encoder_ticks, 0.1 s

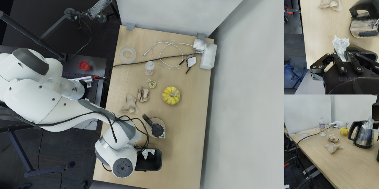R joints -4 5 -29 -119 3 125 50, 478 -307 199, 1 -1 -100, 100 6 1, 29. Camera 515 -94 1058, -1 11 -99, 99 11 1
2003,2109,1715,695,2086,3476,2621,29

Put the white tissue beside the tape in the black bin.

1966,2234,1720,871,2153,3400,2493,0
